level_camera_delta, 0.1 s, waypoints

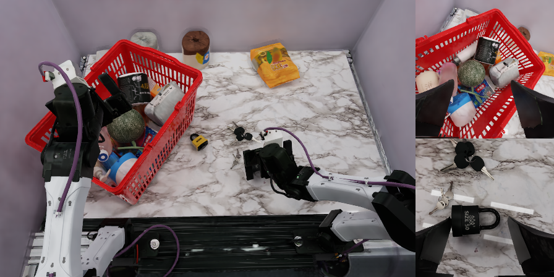R 180 901 419, -19 61 77, 97 -2 26, 104. L -265 607 444, -18 38 91, 90 -31 30, 104. Camera 938, 0 87 49, 100 0 0

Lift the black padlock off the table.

R493506504501495503501 L500500500
